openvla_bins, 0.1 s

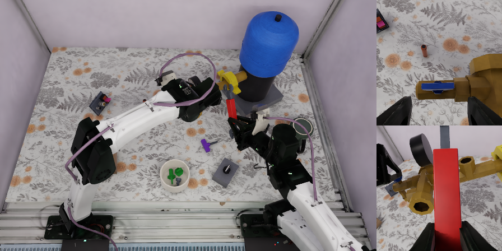R 140 -16 855, -58 -59 56, 80 -28 53, 18. L -65 -80 900, -36 -23 91, 88 -42 24, 49. Camera 956, 4 -49 -87

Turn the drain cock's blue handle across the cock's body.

128 128 128 128 128 128 0 128 128 129 128 128 128 136
